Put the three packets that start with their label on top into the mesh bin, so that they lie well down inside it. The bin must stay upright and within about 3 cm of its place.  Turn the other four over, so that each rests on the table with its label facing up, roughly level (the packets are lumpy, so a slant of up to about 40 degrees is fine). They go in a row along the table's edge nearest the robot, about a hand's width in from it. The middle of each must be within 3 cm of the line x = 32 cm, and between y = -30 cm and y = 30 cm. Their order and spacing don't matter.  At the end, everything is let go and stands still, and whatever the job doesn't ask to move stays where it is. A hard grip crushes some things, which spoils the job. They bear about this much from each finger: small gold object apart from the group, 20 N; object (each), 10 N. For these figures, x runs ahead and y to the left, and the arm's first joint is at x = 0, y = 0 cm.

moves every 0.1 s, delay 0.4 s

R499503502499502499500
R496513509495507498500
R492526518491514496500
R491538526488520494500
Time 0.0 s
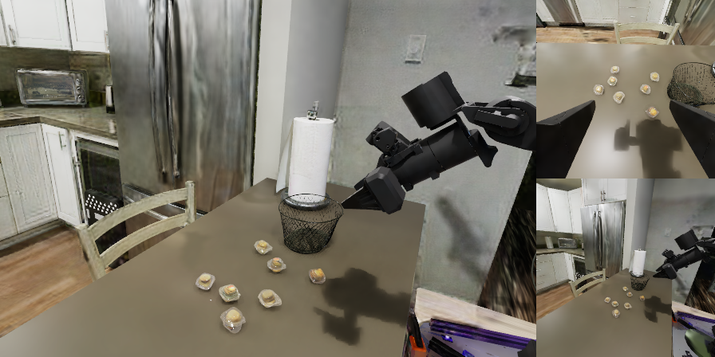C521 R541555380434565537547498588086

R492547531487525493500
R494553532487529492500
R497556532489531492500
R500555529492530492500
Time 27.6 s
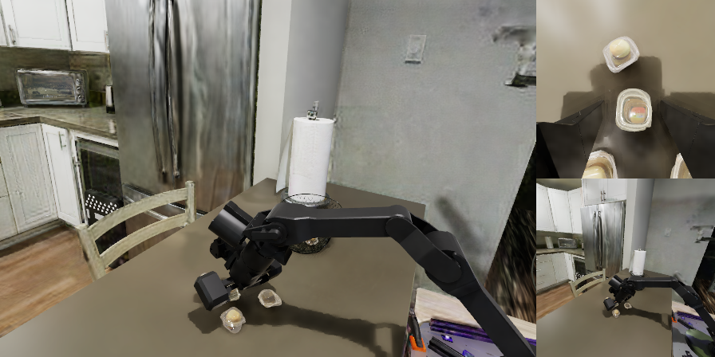C521 R486621390463586535573504568063

R500500500501500500495
R500500500501500500495
R500500500500500500495
R500500500500500500495
R500500500500500500495
R500500499500500500495
R500500500500500500495
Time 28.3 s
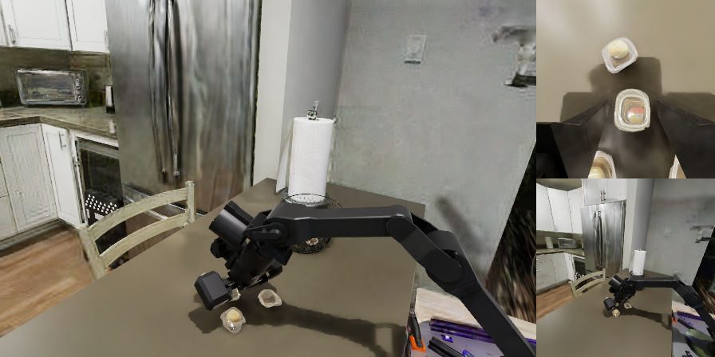C521 R487621391463586536573503568057

R500500500500500500495
R500499500500500500495
R500500500500500500495
R500499500500500500495
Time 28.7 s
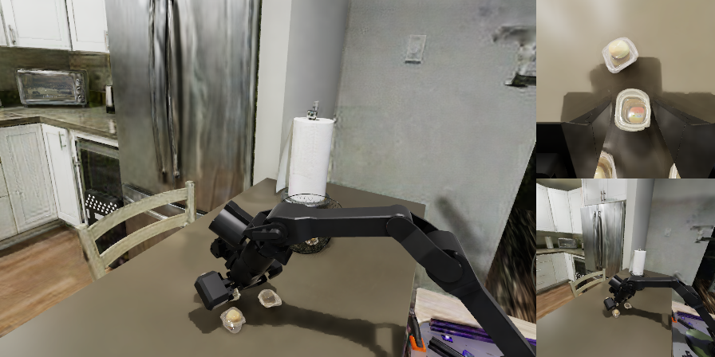C521 R487621391463586535573504568041

R500501500500500500495
R500500500500500500495
R500500500500500500495
R500500500500500500495
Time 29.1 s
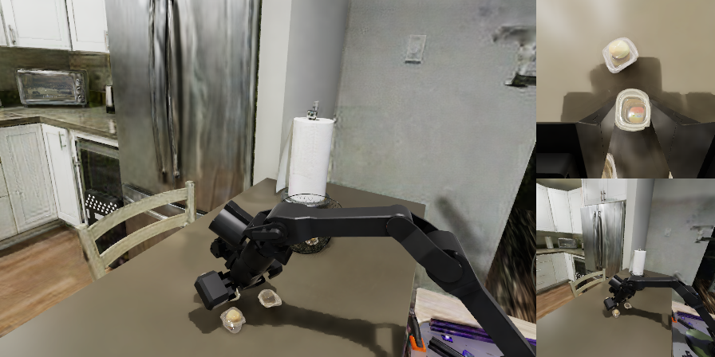C521 R487621391463586535573504568034

R500500500500500500495
R500501500500500500495
R500500501500500500495
R500500500500500500508
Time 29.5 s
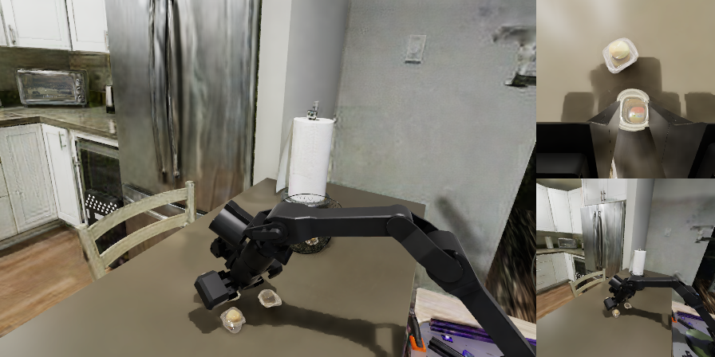C521 R486621391463586536573504568026

hold
hold
hold
hold
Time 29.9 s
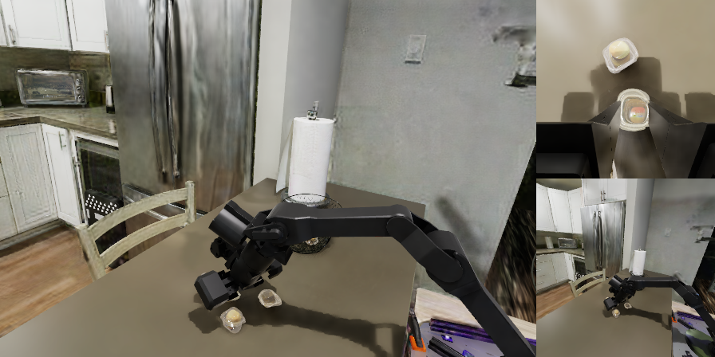C521 R486621391463586536573504568025

R503493511500500501500
R515475542501502504500
R533453578504504508500
R551436599507506511500
R562433597509505511500
R562440578509504508500
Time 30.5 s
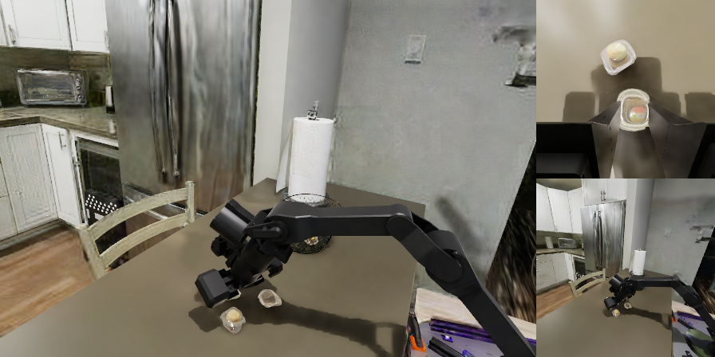C521 R488618396461585535574505568025

R544461548507503505500
R518484518503501502500
R502497502
hold
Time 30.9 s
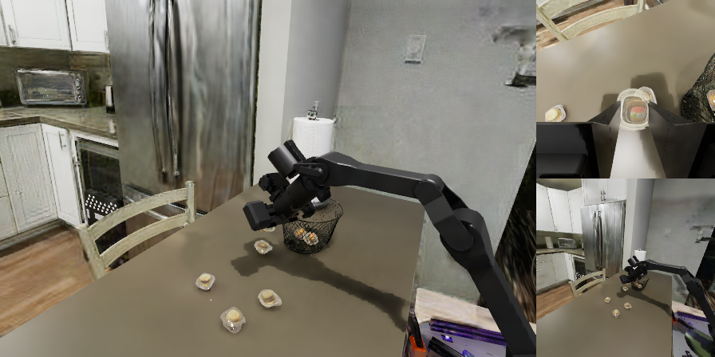C521 R511593435453575547578509562025

hold
hold
hold
hold
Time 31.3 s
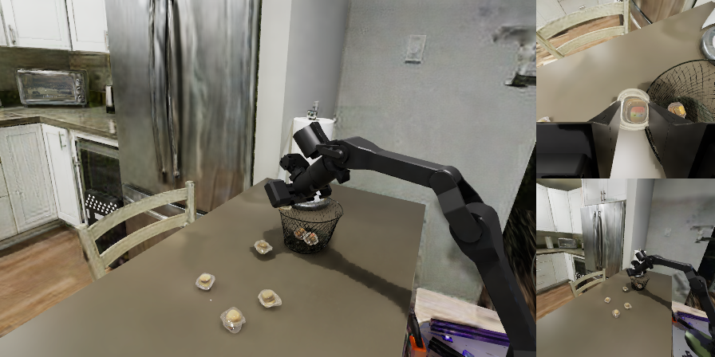C521 R515588439453573550578509562025

R514498515500502500500
R540496540500506501500
R550495547500508501500
R529497526500505501500
R505499504
R497501497
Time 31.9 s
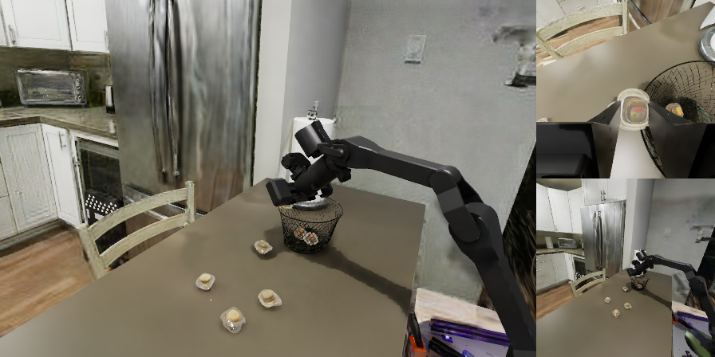C521 R522588445454572551580509559025

hold
hold
hold
hold
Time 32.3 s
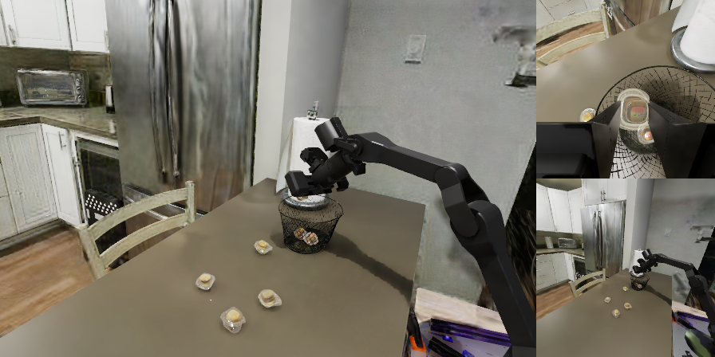C521 R529587452455572553582510556025

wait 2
R496517507498496498500
R489550518494490496500
R488560519493489496500
R494537510496494498500
R498508502
R499497500
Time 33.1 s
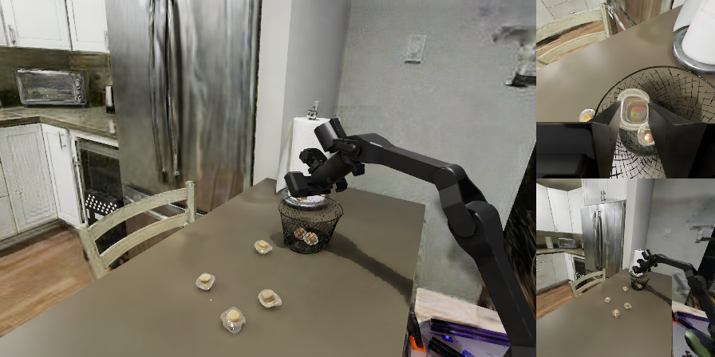C521 R527594455454574548579510560025

hold
hold
hold
hold
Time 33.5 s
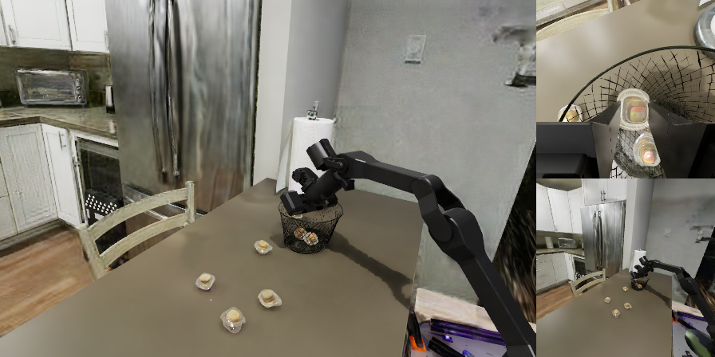C521 R526604457453577543576512564025

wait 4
R500505501499499500500
R499509502
R498509502499498499500
R499504501500499499522
R499500500500499500522
R499499499499500500511
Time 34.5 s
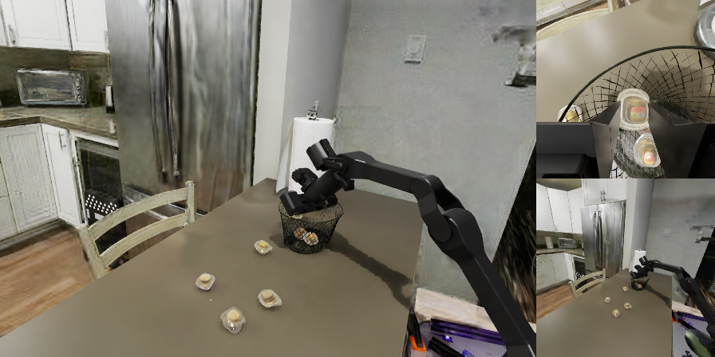C521 R526606458452577542576512564025

hold
hold
hold
hold
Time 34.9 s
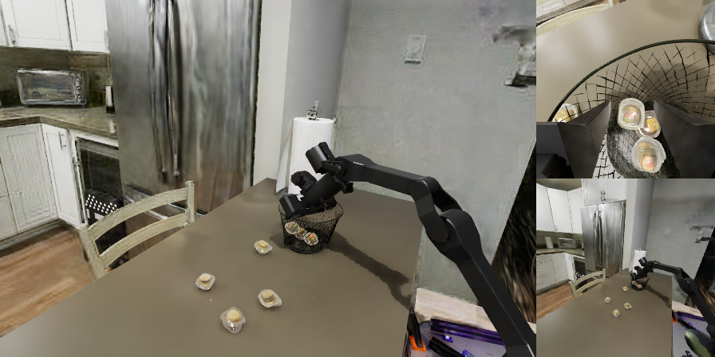C521 R526607458452578541575512565048

hold
R501495499500501500520
R502488498501502500520
R502484496502502501508
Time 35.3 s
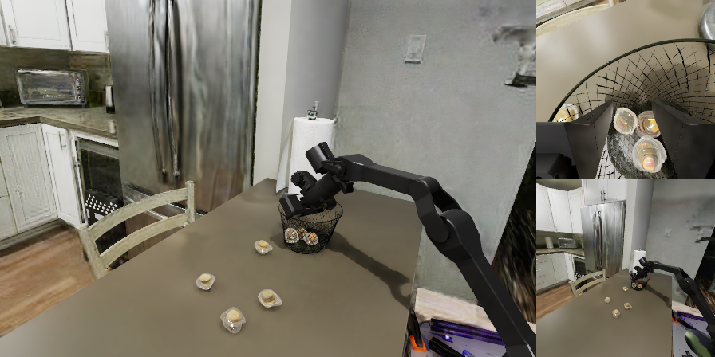C521 R526607458452578541575512565045

R502484495502502501500
R502487495502503500500
R502485496502503501500
R502490497
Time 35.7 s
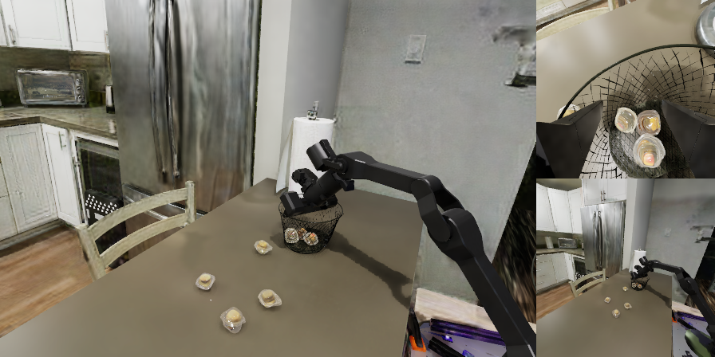C521 R527603457453577543577511563064

R500496499
hold
hold
hold
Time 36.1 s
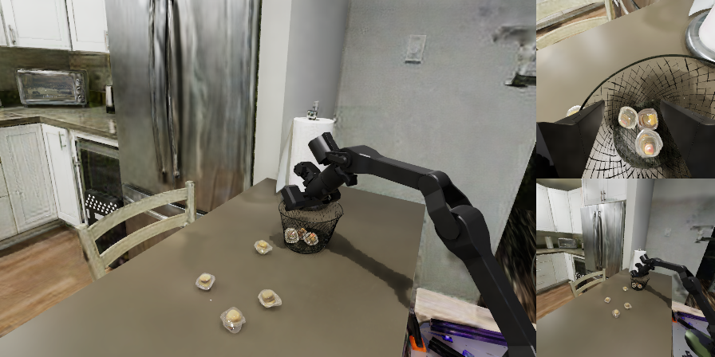C521 R527598456454576546578510561064

R502489496501502500500
R507468488504506502500
R508462486505507503500
R505477493503504502500
R501495498
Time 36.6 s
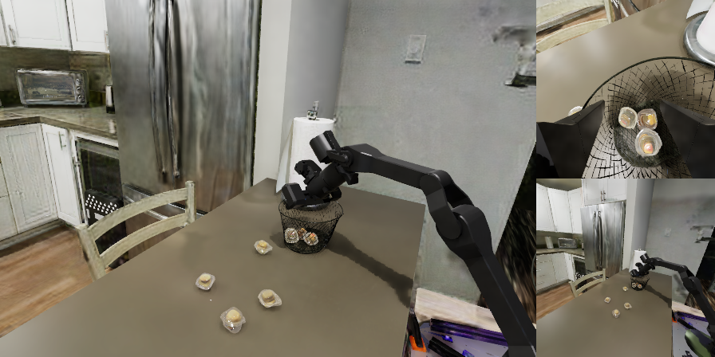C521 R527597455454575547579511561064

R501501500
hold
hold
hold
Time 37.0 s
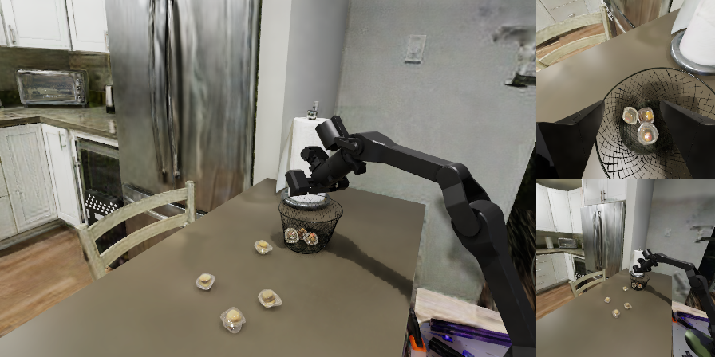C521 R529587452455572553582510556064

hold
R498500500
R495501499502500500500
R490502497505500500500
R485504495507499501500
R481504492509499501500
R479503489510499502500
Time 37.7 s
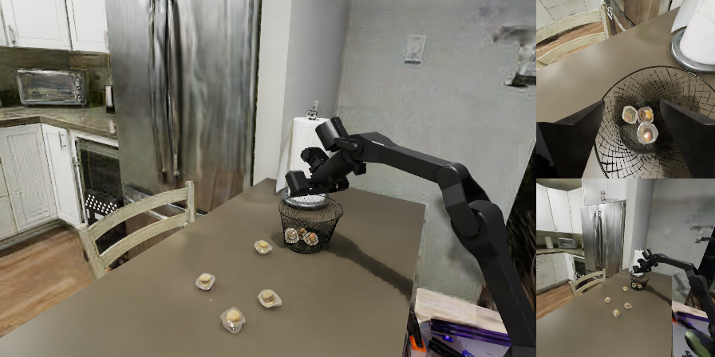C521 R529587452455572553582510556064

R478504486511500502500
R478504483511500503500
R481504479512500504500
R482503475512500505500
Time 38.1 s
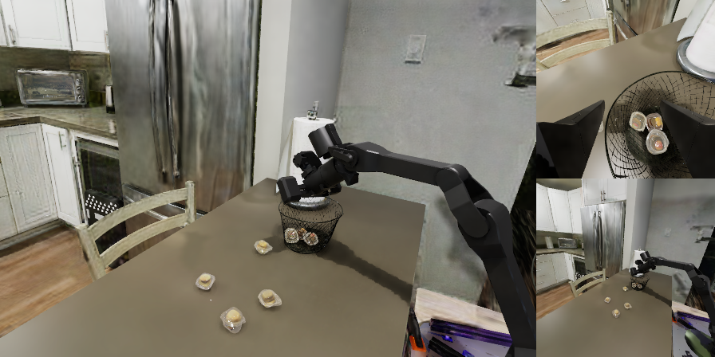C521 R521589449453564561581504558064

R486504474511501505500
R489503473510501505500
R493504473509501505500
R496503473508501505500
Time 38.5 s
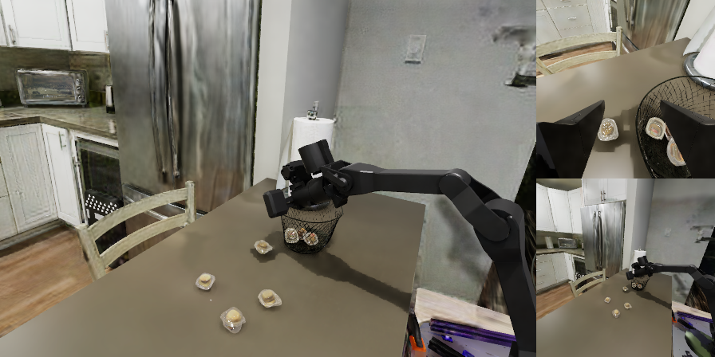C521 R513590441450551570581498559064

R499502476507501505500
R500502479505501505500
R501502485504500504500
R501501492502500502500
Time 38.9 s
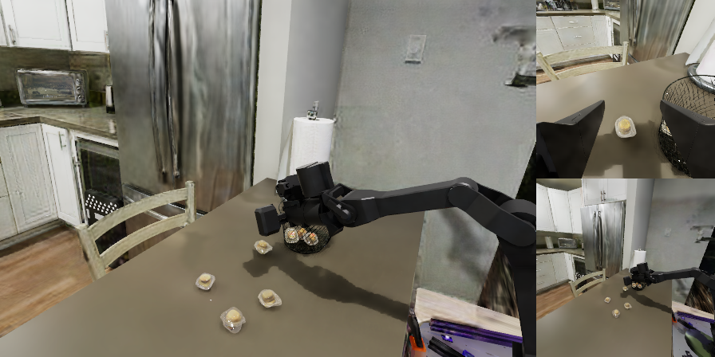C521 R510591431448539576582496558064

R501500497
hold
hold
hold
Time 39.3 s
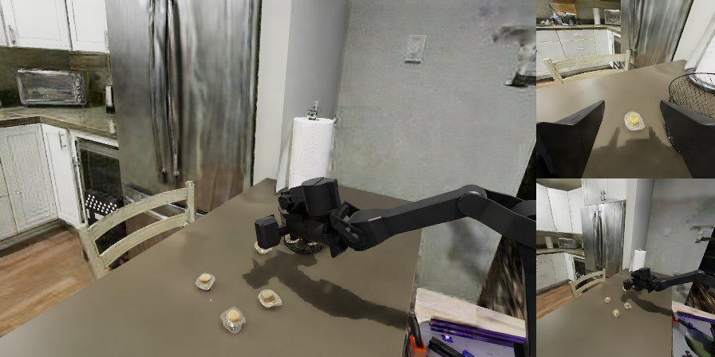C521 R510592423446530579582497557064

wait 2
R498506501501501500500
R494520506501501502500
R492537511500502503500
R492546512500502503500
R495544510500502503500
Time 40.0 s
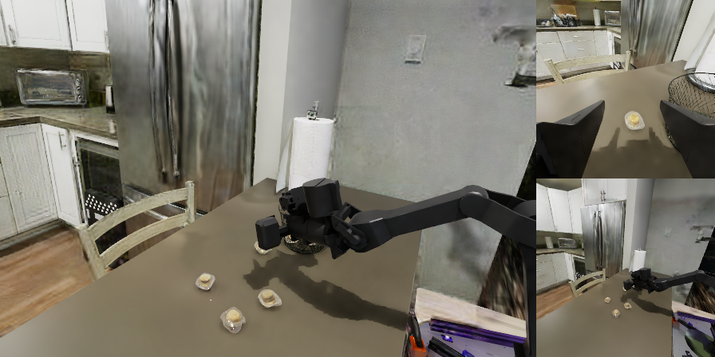C521 R510592423447529579582497556064

R498530506
R499513502
R499503501
hold
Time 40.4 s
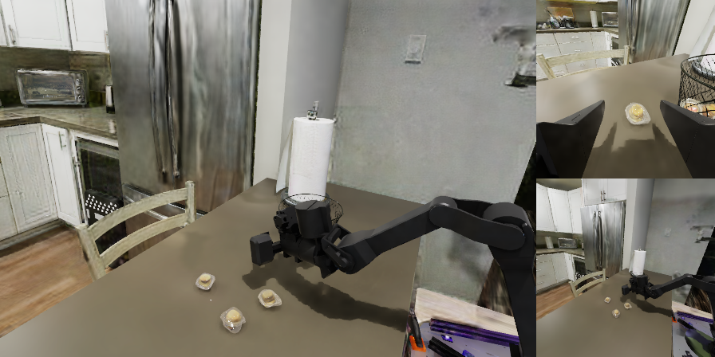C521 R507608427448527581584499555064

hold
hold
hold
R500500501500500500519
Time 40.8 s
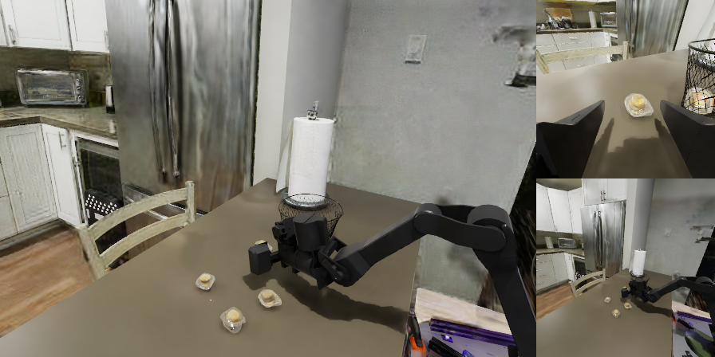C521 R507611428448527581584500554064

R500500500500500500519
R500500500500500500508
hold
hold
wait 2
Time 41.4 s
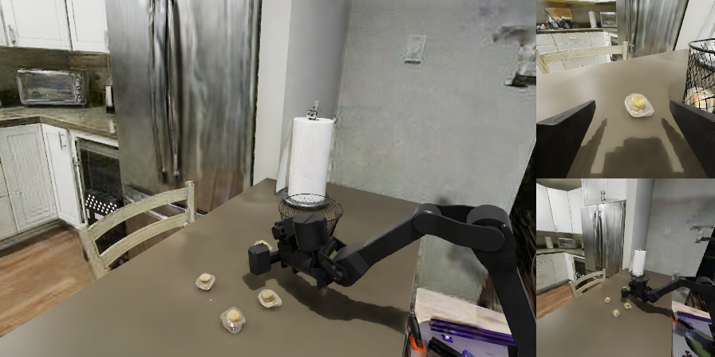C521 R507611428448527581584500554082

R498503503
R496505506500501500500
R496507508
R496506508
R496506507501501500500
R497505506
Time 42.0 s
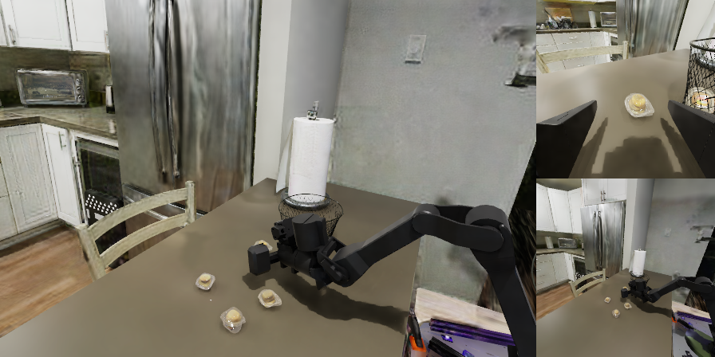C521 R507612429448527581584500554082

R497503504
R498502504500501499500
R498503504
R498504504
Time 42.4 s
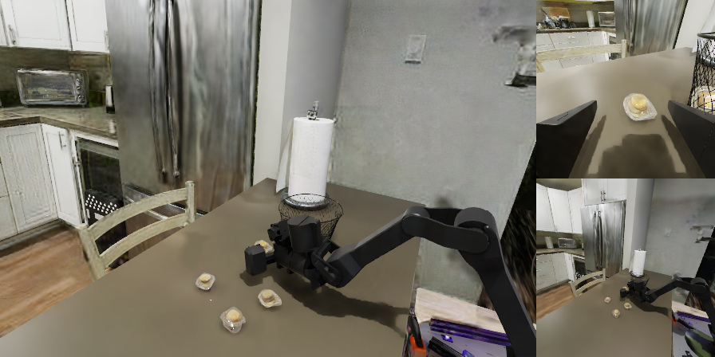C521 R505614431449526582585500553082

R499504504
R499503504
R498503504
R498503503
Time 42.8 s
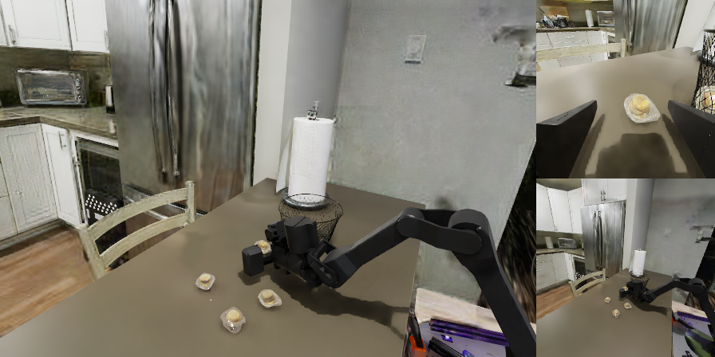C521 R504616433450527582585499552082

R498503503
R499502503500501500500
R499503503
R498503503
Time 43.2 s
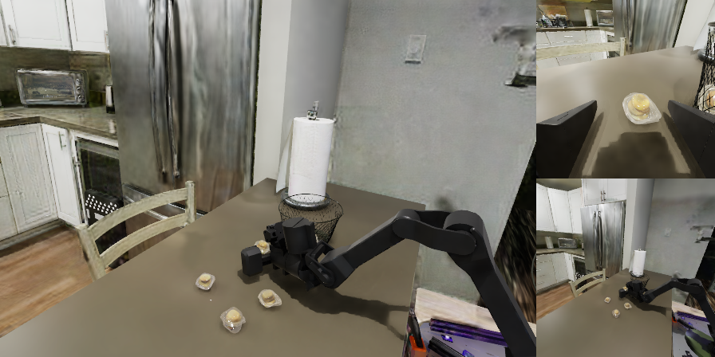C521 R504617434450527583586499552082

R499503504
R498502503
R498502503
R499502502
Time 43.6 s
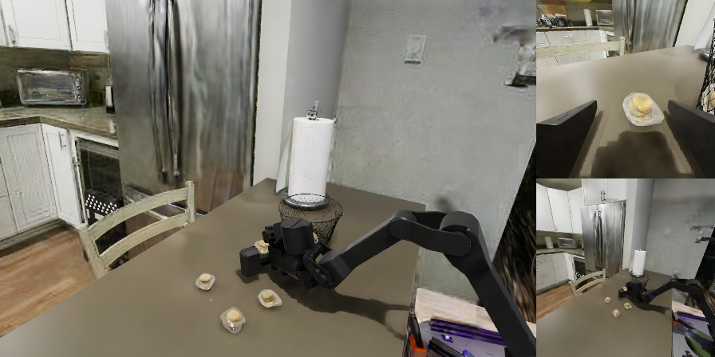C521 R503618435450527583586499552082

hold
hold
hold
R500500500500501500495
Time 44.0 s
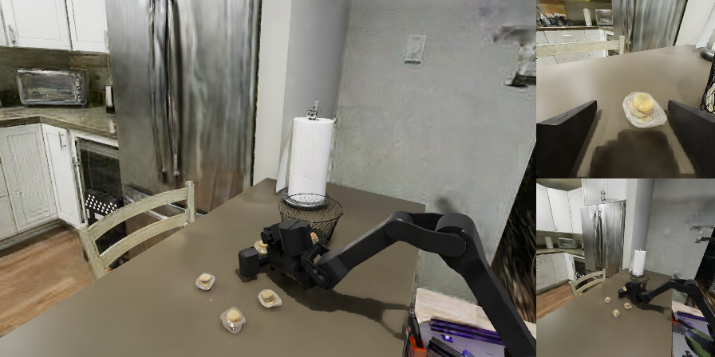C521 R502619436451527583586499551082

R501500500500501500495
R500501500500500500495
R500500500500500500495
R501499500500500500495
R500500500500500500495
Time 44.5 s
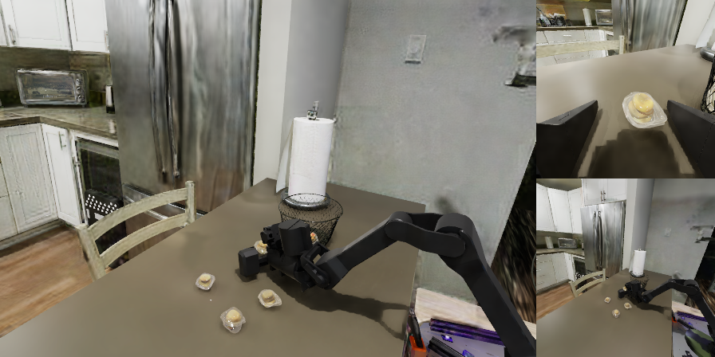C521 R502619436451527583586499551073

R499500499500500500495
R500499500500500500495
R501500500500500500495
R500501500500500500495
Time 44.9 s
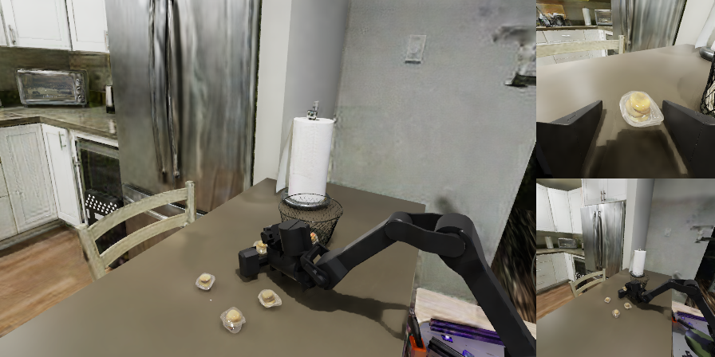C521 R503619436451527583586499551065

R499500500500500500495
R500499500500500500495
R500500500500500500495
R500501500500500500495
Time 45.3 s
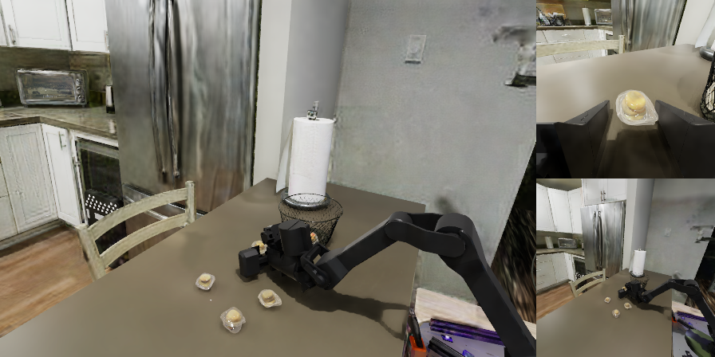C521 R503619436451527583586499551055

R500499500500500500495
R500500500500500500495
R500500500500500500495
R500499500500500500495
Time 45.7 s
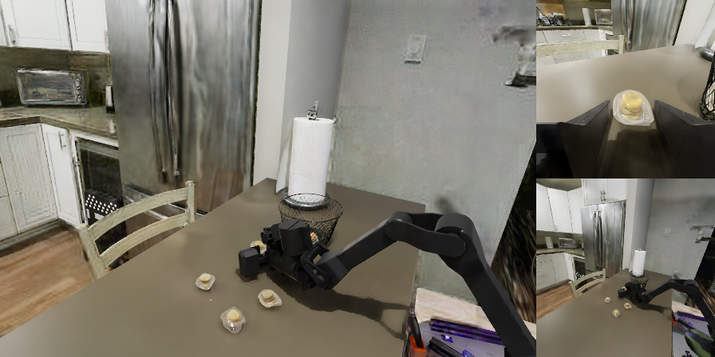C521 R503619436451527583586499551038

R500499500500500500495
R500501500500500500495
R500500500500500500495
R500500500500500500495
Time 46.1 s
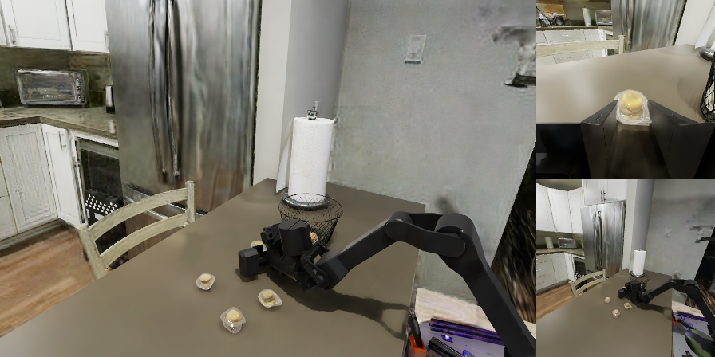C521 R503619436451527583586499551035

R500500500500500500495
R500501500500500499508
hold
hold
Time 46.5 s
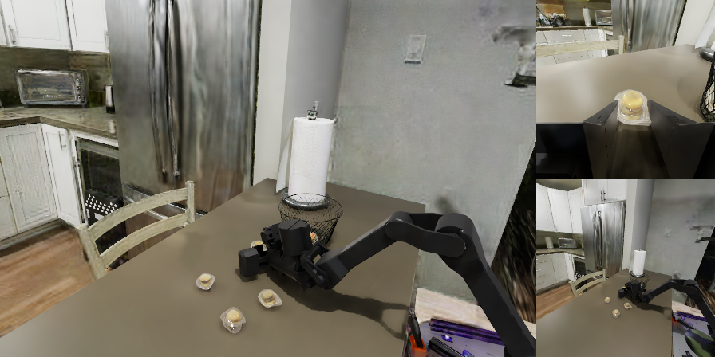C521 R503619436451527583586499551031

hold
hold
hold
hold
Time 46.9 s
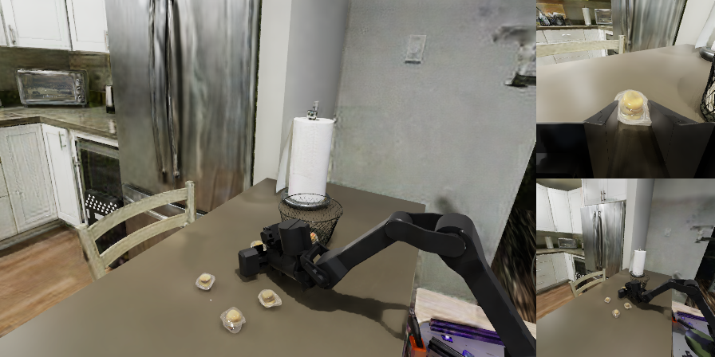C521 R503619436451527583586499551031

R501499500499501501500
R502497497494501504500
R504493494489502508500
R506490490484503511500
R508489488482504512500
R510488486480505513500
R511489485480506512500
R512491486482506510500
R511493488486505508500
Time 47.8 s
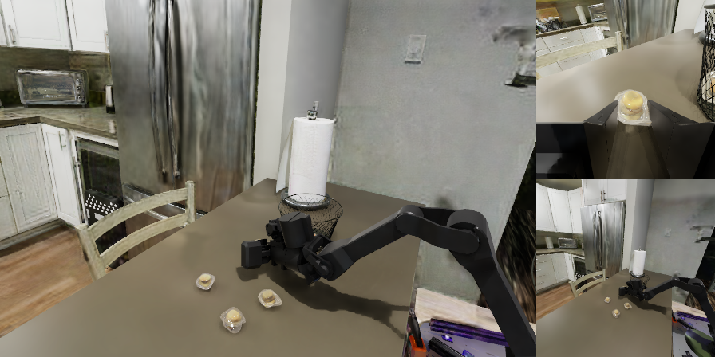C521 R504616434451534580587516546031

R507496492491503505500
R503499497497501502500
hold
hold
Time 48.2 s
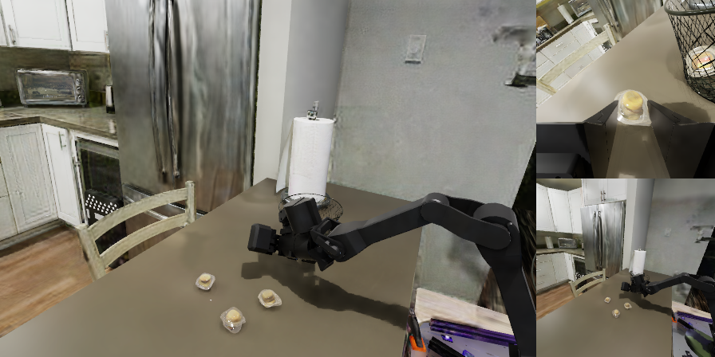C521 R508612428452546574586540531031

hold
hold
R500500499499501501500
R501498499498501502500
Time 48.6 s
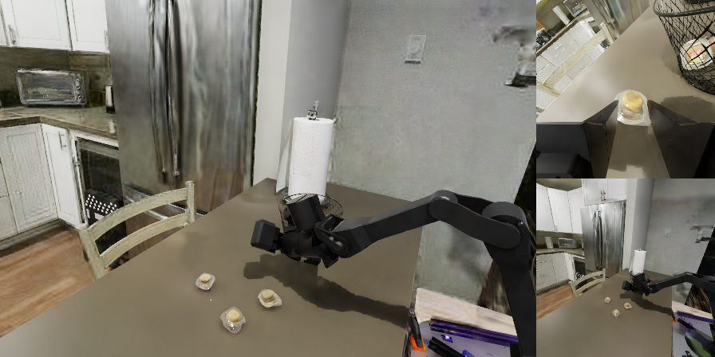C521 R510611427451548573585544528031

R502498497497501504500
R504498495495502506500
R505498493494503508500
R506497491492504510500
R507498490491505511500
R508496488489505512500
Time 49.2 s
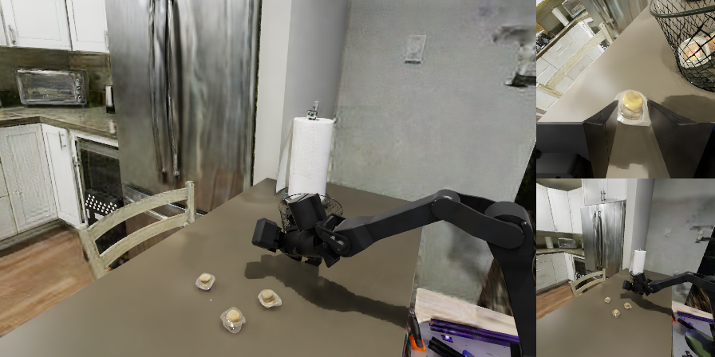C521 R510611426451549572584549524031

R510496487488505513500
R511498485487506515500
R512498484486507516500
R512498483484507516500
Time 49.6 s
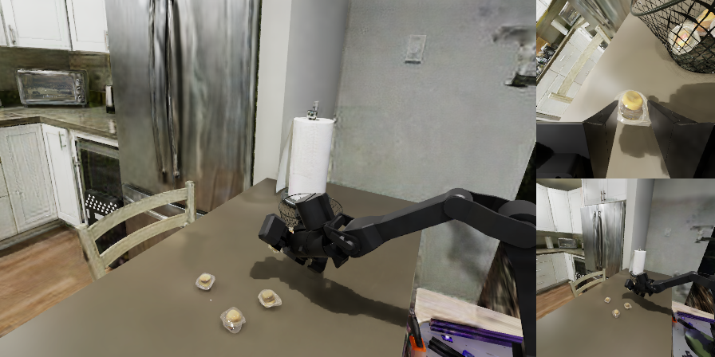C521 R513609422448550570577563512031

R513497482483507516500
R513499480483508517500
R514500480482508517500
R515500480481509517500
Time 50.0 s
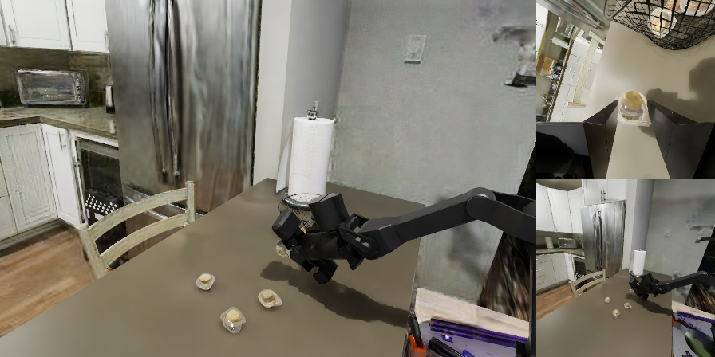C521 R518608416444551566561578491031

R516501480480509517500
R516502479480509517500
R516503479479509517500
R516503479479509516500
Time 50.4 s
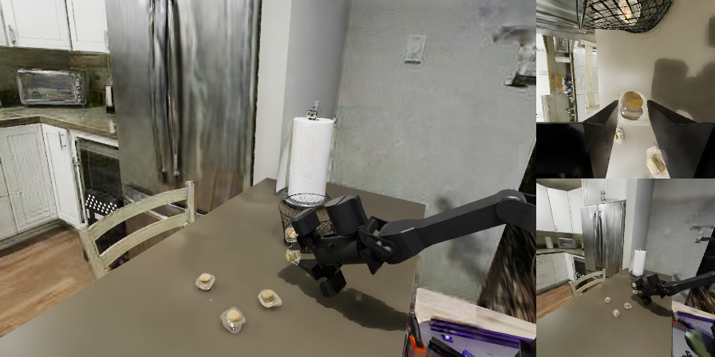C521 R523607407439553560539585465031

R516504479479509515500
R516506479479509515500
R515506479479509515500
R515507480479509513500
